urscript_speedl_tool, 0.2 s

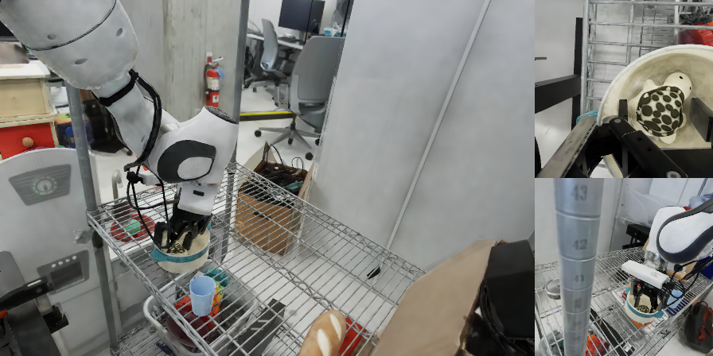R -145 539 573, -25 97 -4, 60 19 78, 61. Camera 563, 6 49 87, 99 -12 0

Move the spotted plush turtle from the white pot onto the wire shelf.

speedl(in_tool([0.000, 0.000, 0.000, 0.01, 0.01, 0.02]), a=5)
rq_move(99)
